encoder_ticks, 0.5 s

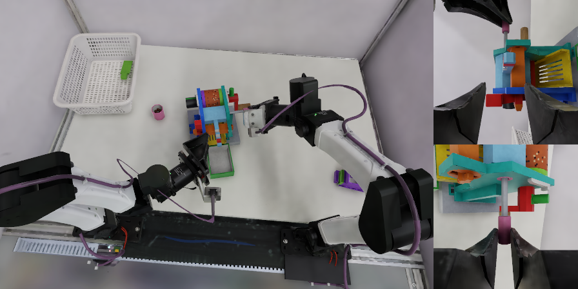R joints 20 82 54 -12 -41 -83, 344 -93 169, 32 81 -49, 69 15 71, 16. L joints -65 80 11 65 -18 87, 223 32 167, 69 -73 -3, -5 -1 -100, 49. Camera -122 -14 829, 46 2 -89, 7 -100 1
2272,2978,2659,1910,1580,1099,16,1309,2953,2178,2787,1839,3039,49

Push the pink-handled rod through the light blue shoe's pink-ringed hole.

2302,2980,2657,1929,1602,1124,0,1309,2953,2178,2787,1839,3039,50
